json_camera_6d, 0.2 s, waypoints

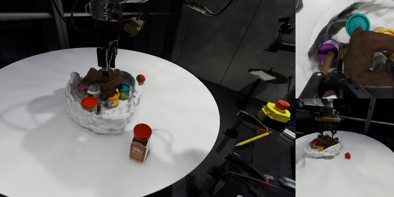R -141 -102 527, -12 81 58, -8 57 -82, 68. Camera 366, 14 -80 -58
{"arm": {"position": [-0.141, -0.102, 0.527], "rotation": [0.990, 0.142, 0.002, -0.081, 0.574, -0.815], "gripper": 0.068}}

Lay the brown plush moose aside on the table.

{"arm": {"position": [-0.151, -0.079, 0.546], "rotation": [0.987, 0.160, 0.005, -0.090, 0.579, -0.811], "gripper": 0.068}}
